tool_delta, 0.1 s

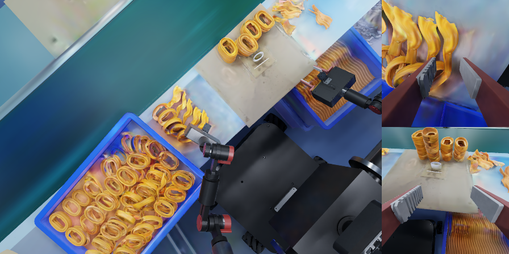R 487 1393 263, -56 64 52, 68 0 74, 70. L 46 1459 33, -4 97 23, 86 16 -49, 32. Camera 1530, 0 100 4, 100 0 0

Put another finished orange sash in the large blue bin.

R502501500500500500500 L500500524500500501501
